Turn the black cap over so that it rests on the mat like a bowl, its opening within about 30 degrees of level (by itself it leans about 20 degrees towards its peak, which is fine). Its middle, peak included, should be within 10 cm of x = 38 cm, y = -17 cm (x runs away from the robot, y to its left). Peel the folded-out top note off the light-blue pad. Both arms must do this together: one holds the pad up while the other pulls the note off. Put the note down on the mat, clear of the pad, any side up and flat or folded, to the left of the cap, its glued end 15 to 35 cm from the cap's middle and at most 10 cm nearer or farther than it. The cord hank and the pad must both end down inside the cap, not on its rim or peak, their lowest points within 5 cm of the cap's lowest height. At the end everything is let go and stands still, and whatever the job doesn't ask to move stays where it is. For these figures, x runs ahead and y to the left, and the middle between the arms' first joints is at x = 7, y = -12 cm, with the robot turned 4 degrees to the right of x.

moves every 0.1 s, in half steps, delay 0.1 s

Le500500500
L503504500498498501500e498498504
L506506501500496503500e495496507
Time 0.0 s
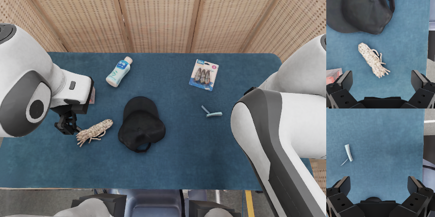C568 R567633294499600501492501400085e558550175 L442638301501600497494497400085e434549185

L510512503499492506500e493494511
L514518502497488510500e489492519
L518526503497486512500e487488526
L521534504495484517500e486486534
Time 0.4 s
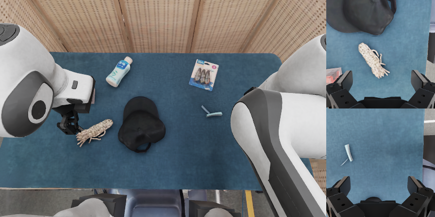C568 R567633294499600501492501400085e558550175 L443638301500600497498497400085e433549186

L524542504497482518500e485484542
L527546504495478519500e486482547
L531550503498478520500e486482550
L532552502500476523500e488482553
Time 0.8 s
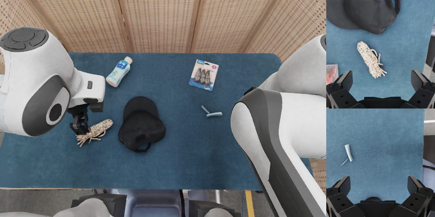C568 R567633294499600501492501400085e558550175 L447642301494600496508496400085e431547190

L535554503502474524500e490482554
L538556500504474525500e492482557
L543558499507474525500e495482561
L544560498508474527500e500484564
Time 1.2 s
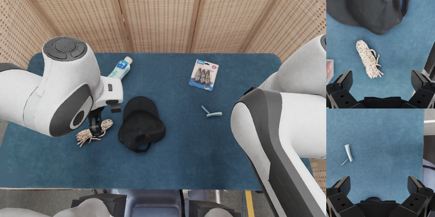C568 R567633294499600501492501400085e558550175 L453648301485599495521499402085e429545196

L547560495511474527500e504484566
L552562494514474524500e510484567
L555562492516474523500e512486567
L555564489520474522500e517488566
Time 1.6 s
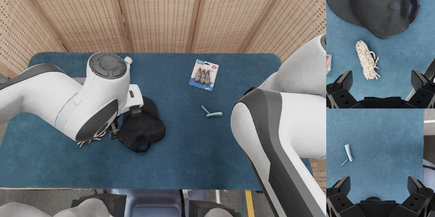C568 R567633294499600501492501400085e558550175 L460654301474597498533507406085e429543204

L556564486522476521500e521490565
L558564482525478518500e526492564
L559564478525478516500e530492560
L560564475527480514500e535494559
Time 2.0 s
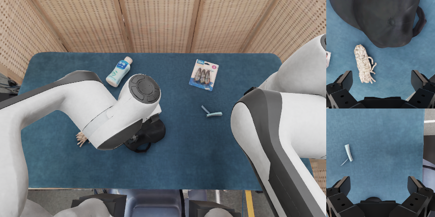C568 R567633294499600501492501400085e558550175 L469662299466594505543521412085e431542212

L558564474527480512500e539496556
L556564471527482509500e542498553
L556562468526484507500e544500549
L552562466527484504500e545500546
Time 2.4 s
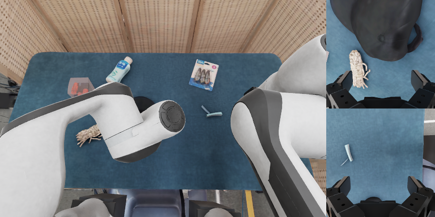C568 R567633294499600501492501400085e558550175 L479669295461591514550534420085e435541218

L550560463528486503500e546502542
L546558461527488502500e547504537
L543556461526488500500e547504534
L540554460522490498500e546506529
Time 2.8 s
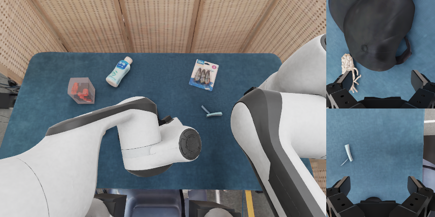C568 R567633294499600501492501400085e558550175 L487676289459588523555544429085e440542223

L536550461520490497500e544506526
L531548462520492497500e543506522
L525544464517494496500e539506520
L521540468515494496500e535506515
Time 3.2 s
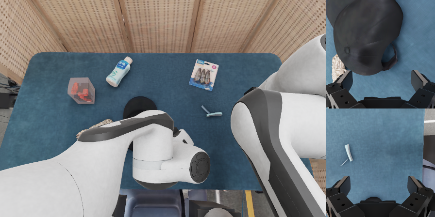C568 R567633294499600501492501400085e558550175 L493682284459586530559550437085e445542226

L516536472513496497500e531506513
L511532476510496497500e527506512
L508528481509498498500e523504510
L503522485506498498500e519504508
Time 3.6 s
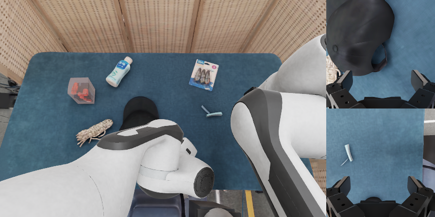C568 R567633294499600501492501400085e558550175 L496685280461585534562552441085e449543227

L498516491e512502506
L496514495
L495512497
L495512497
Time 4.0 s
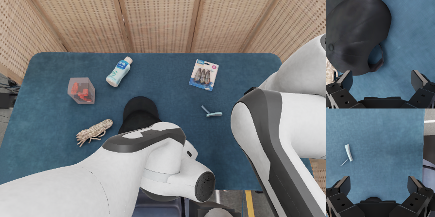C568 R567633294499600501492501400085e558550175 L497686279461585535563552443085e450543228

L495512497
L495510497
L496508495
L499504498
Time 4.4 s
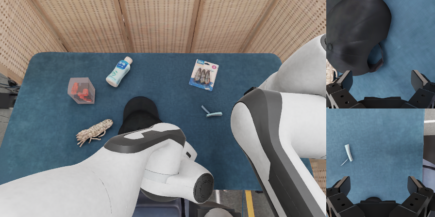C568 R567633294499600501492501400085e558550175 L497688279461585535563553443085e451543228

hold
hold
hold
hold
L495510507500500500460
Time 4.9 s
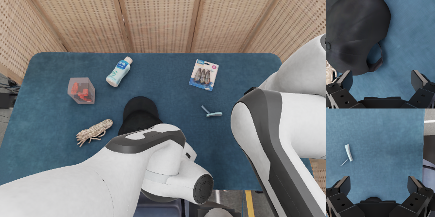C568 R567633294499600501492501400085e558550175 L496688278461585535563553443085e451543228

L492524512500498500460
L485536517500498500460
L481546521498496501460
L477552523498496501462
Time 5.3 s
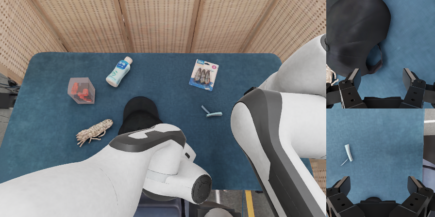C568 R567633294499600501492501400085e558550175 L496690279461585537563553443057e453544230

L477552526498494501472
L479548525498496501482
L483544524498496501491
L489538524
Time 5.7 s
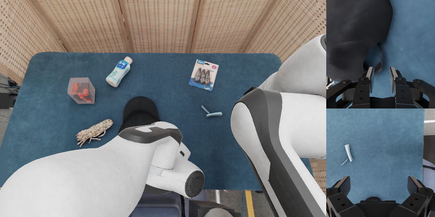C568 R567633294499600501492501400085e558550175 L492697281460585536563553444024e458546234

L492534525
L494530525500498500492
L495526522500498500492
L498520520500498500495
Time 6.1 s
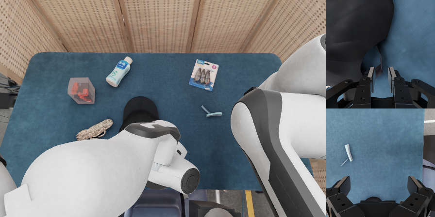C568 R567633294499600501492501400085e558550175 L490702283460585535563553444018e461547237

L498518520500498500495
L498516520500498500495
L499514518
L499514518
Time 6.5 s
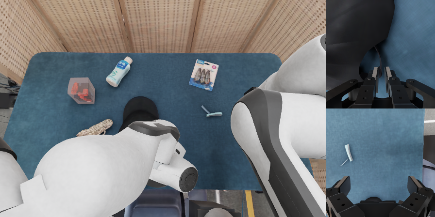C568 R567633294499600501492501400085e558550175 L489704284460584535563554444011e463548239

L499514518
L499512518
L498512517
L500508516
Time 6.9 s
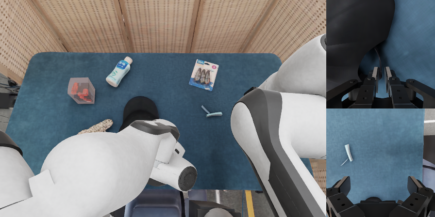C568 R567633294499600501492501400085e558550175 L489705284460584535563554444011e464549240

L500508516
L500508516
L500508516
L500508513
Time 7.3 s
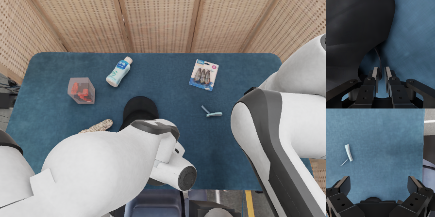C568 R567633294499600501492501400085e558550175 L489705285460584536563554444011e464549241

L500508510
L501506504
L500504500
L501502494
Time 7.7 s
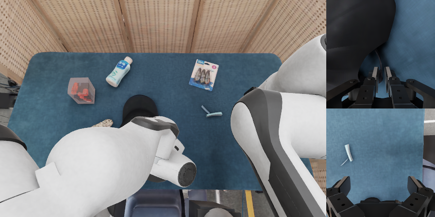C568 R567633294499600501492501400085e558550175 L489706287459584535564554445011e465550242

L501500492
L501498492
L501498492
L501496492
L501496492499502498489
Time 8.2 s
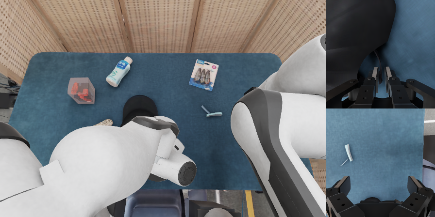C568 R567633294499600501492501400085e558550175 L489706287459584535564554445011e466550242

L501496492499502498489
L501496492499502498493
L499496493
L499496493
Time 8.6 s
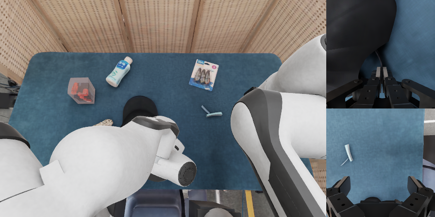C568 R567633294499600501492501400085e558550175 L489706287459584535564554445002e465550242

L499496493
L499496493
L499496493
L499496493
L499496493
L499496493
L499466493
L499434493
L501402494
L498376497
L490348500
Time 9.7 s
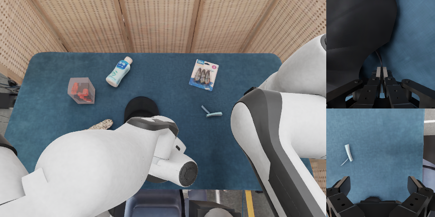C568 R567633294499600501492501400085e558550175 L490702286461585534564552443001e461548239

L484332500
L497340505493494498499
L510354510484488492499
L529378520472482487499
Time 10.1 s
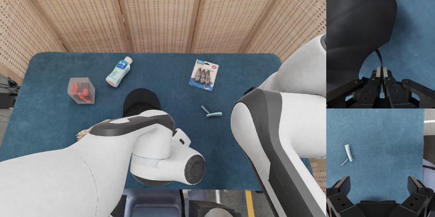C568 R567633294499600501492501400085e558550175 L492683288462586533565551444001e447543229

L543398532462478484499
L535430528468484489499
L519458518478490495499
L505480503487496500499
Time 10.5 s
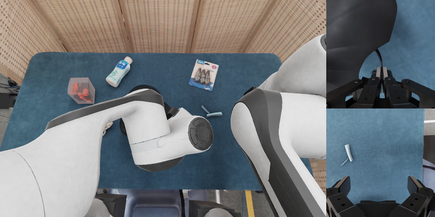C568 R567633294499600501492501400085e558550175 L498670292468593519574537444001e439542225

L499490493490498503499
L498492491491498505499
L497490492492498503499
L498488497494498502499
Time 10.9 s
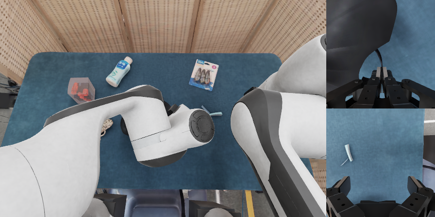C568 R567633294499600501492501400085e558550175 L499669292468593516574535443001e440542225

L498490501
L498494501
hold
hold
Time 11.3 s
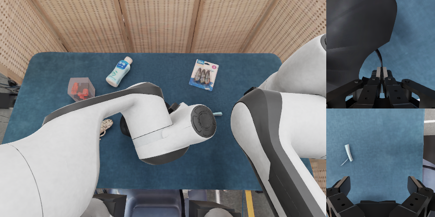C568 R567633294499600501492501400085e558550175 L499668292467593513575535443001e440542226

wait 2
L522494511488492494499
L544490526474484487499
L561472541465480482499
L571460556462478482499
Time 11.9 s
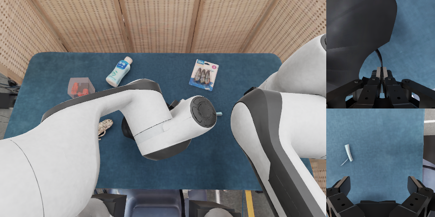C568 R567633294499600501492501400085e558550175 L501666292470595505579527444001e441542227

L557468549472484487499
L550462540475486484499
L542456530475486479499
L524450514477486467499
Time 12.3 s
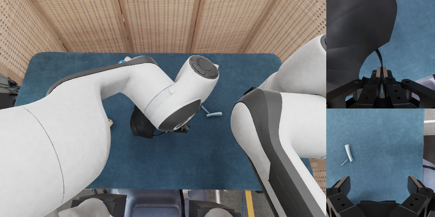C568 R567633294499600501492501400085e558550175 L510660297481597487585510449001e445543231

L507444505480488459499
L489444493483488452499
L477440480484488451499
L471442470484488448499
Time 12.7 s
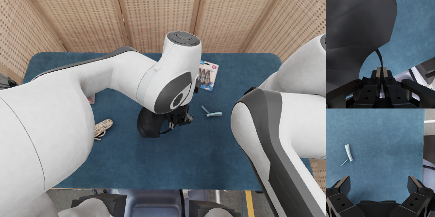C568 R567633294499600501492501400085e558550175 L514653298501597474588487454001e442542231

L467444462486488447499
L468452459488488446499
L468460459489486448499
L470472460489486448499
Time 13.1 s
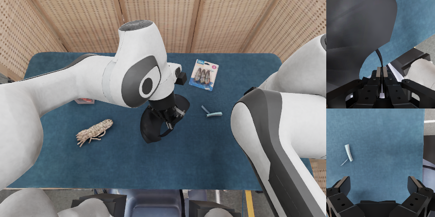C568 R567633294499600501492501400085e558550175 L512644295527590466583460461001e431542226

L472482461489486448499
L473496463489486448499
L473506466489484448499
L474512467489484448499
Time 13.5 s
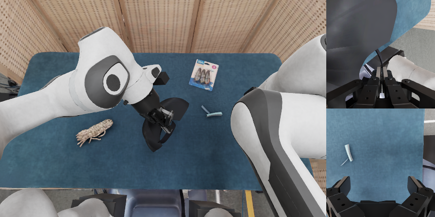C568 R567633294499600501492501400085e558550175 L510640290552576461571436470001e421543221

L477516467489484450499
L478520466489484450499
L481522464489484450499
L482530461487486449499
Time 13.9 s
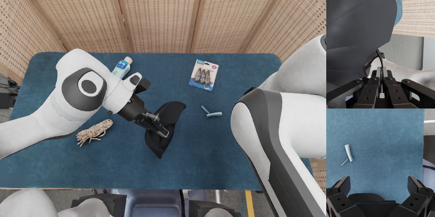C568 R567633294499600501492501400085e558550175 L507641287572557461554418480001e415544221

L480536459484486448499
L482548461484486448499
L481562464484488451499
L481574467484488454499
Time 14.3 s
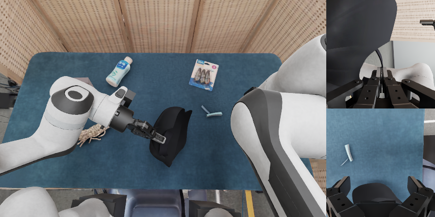C568 R567633294499600501492501400085e558550175 L505644283588530463528405490001e415545225

L481586469485488456499
L482598474487490464499
L480610478489492470499e815586676
L482626484490496485499e777612671
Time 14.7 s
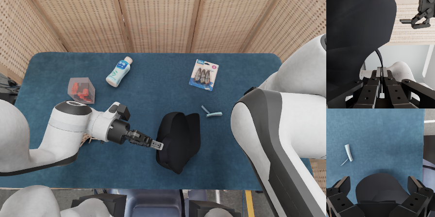C568 R567633294499600501492501400085e558550175 L504646278595500467499400497001e435545240

L476644486488498497499
L476650486487500506499
L480626488488502504499
L479598493492502506514
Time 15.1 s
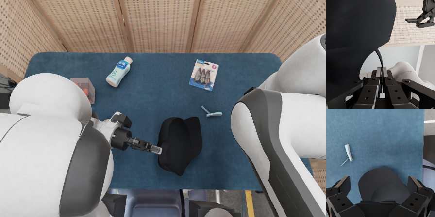C568 R567633294499600501492501400085e558550175 L503661277595493470492400498001e464556258

L476576499495502509506
R502526516500498500493 L474558500495500509510
R507550531500496500493 L474546500495500509500
R509576547500494500494 L476540496495500509505
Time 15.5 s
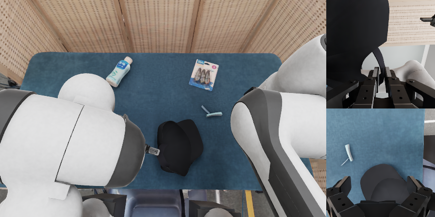C568 R567633295500600501492501400081e558549177 L501671278595497469496400498012e472566266

R512594554497492500492 L477542493495500509507
R515602557497490500492 L475544492495500509507
R518602558497490500493 L474548490496500511507
R518600558497490500493 L473548491496502511507
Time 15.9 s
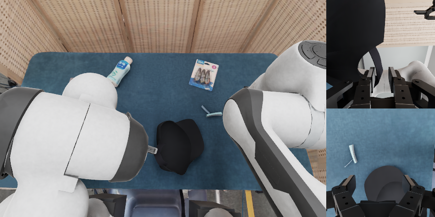C568 R567644302499600502494502400070e559545186 L499674279595499470499400497022e473568268

R518598558497490500493 L470548491496502514507e494520525
R519596559496490498495 L468548492496502514500e492518525
R517594560496490498492 L459540494497502515500
R518594565496490498492 L451534493497502515500
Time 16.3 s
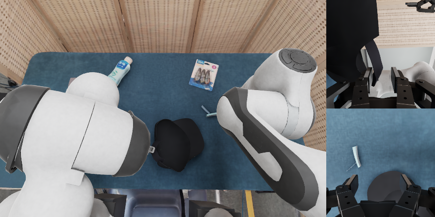C568 R569657309499600501497501400062e560542201 L496678281596504471502400496029e474570270

R520594566499488498494 L443530492497504515500
R521594568499488498493 L433524492497504518500
R519596569497488500493 L424520494498506520500
R518592565496490498495 L424518494498506520500
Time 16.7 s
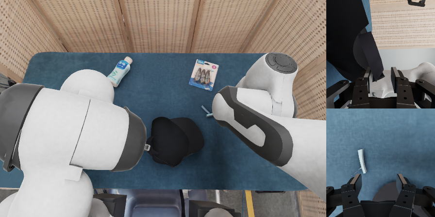C568 R571670316499600501501501400050e561542217 L490680283596509472507400494029e472570271

R512572554497492500500 L438516490495506517500
R511564550499492498493 L447516488496504514500
R509554544499492498493 L455516485494504512500
R510546538500494500495 L456516484494504512500e477492506
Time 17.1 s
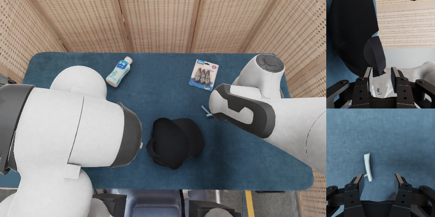C568 R572680322500600500503500400043e563544231 L484680286595514472512401492029e470569271

R509542534500494500500 L458516482494504512500e477492506
R509538531 L461514483493504511500
R508534527 L465510482493504511500
R507530525 L469510481493504511500
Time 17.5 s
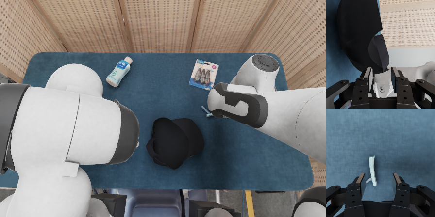C568 R573684326500600500505500400040e563546238 L480681287594517472515402491029e469569272

R506528523 L471510480493504511500
R506526523500496500500 L471508480492504509500
R506526521 L471508480492504509500
R505522519 L475508479493504508500
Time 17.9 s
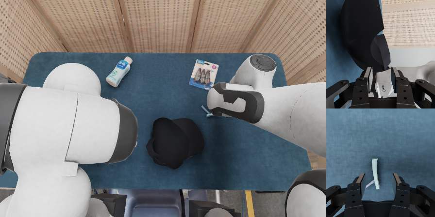C568 R573687328500600499505499400040e563547241 L478681287594519472517402491029e469569272

R504518515 L478508479493504508500
R504514512 L481508479492504506500
R503510510 L483508478492504506500
R505510509 L481508477492504506500
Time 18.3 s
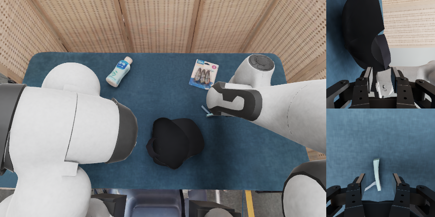C568 R574688328500600499506499400040e564548243 L477681287594520472518402491029e468569272

R505510509 L485506481492502506500
R503508508 L493502488494500502500
R502508506 L501500492
R498504504 L505498493
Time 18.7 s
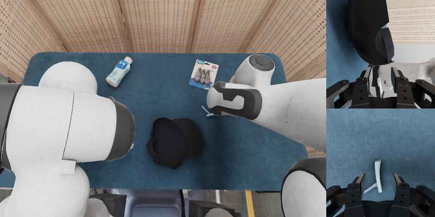C568 R574689329500600500507499400040e564548244 L474682285593522469520402492029e467569272

R497502502 L506500495
R496498501 L505500496
R497498500
hold
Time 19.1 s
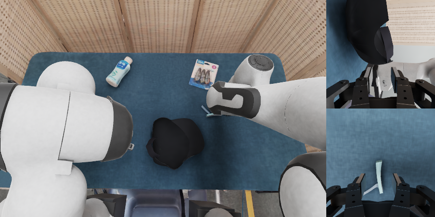C568 R574690330500600499507499400040e564549245 L475682285593521469520402494029e467568272

hold
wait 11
R499518498 L492472503
R497538500 L485444507
R496542501 L482436507
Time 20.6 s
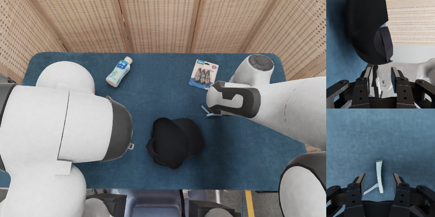C568 R574690330500600500507500400040e564549245 L475681285593521470520402494029e466567271

R496560501 L481416505
R494568502 L480404501
R492562503 L486416496e441428427
R494560505 L494438492540510486500e435436437
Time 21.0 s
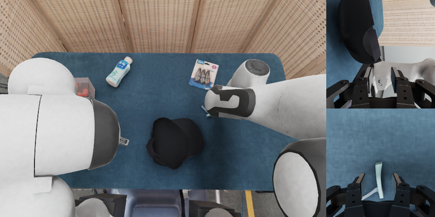C568 R574696330500600500507500400040e564551249 L471672287593522470521402493029e462561266

R494556505 L501464489582520471500
R495548507 L504482486617528461500
R495544509 L503490485633532455500e436468471
R493536511 L502496486640534455500e437472476
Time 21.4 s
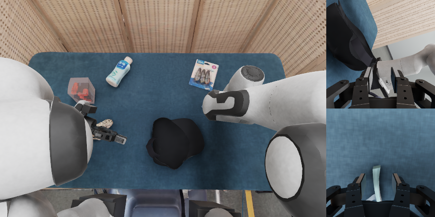C568 R574703329500600499507499400040e564554254 L471666288593521471507411456029e454554260

R494530512 L500494487642536453500
R494522512 L498492488643536452500
R494516512 L498492488646536452500
R493514511501500502460 L500494487603526466500e463486483
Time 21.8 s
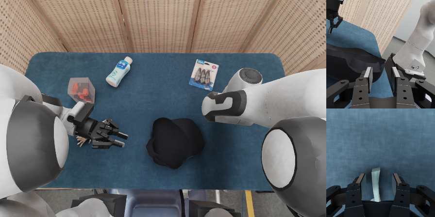C568 R574706329501600499507499400040e564555257 L471667288593521471480463409029e448552258

R493512511501500502460 L500496487562516479500
R495510509500500500463 L500496487530510489500
R497508505500500500472 L500498487515506493500
R500506503500500500480 L500500487508506497500
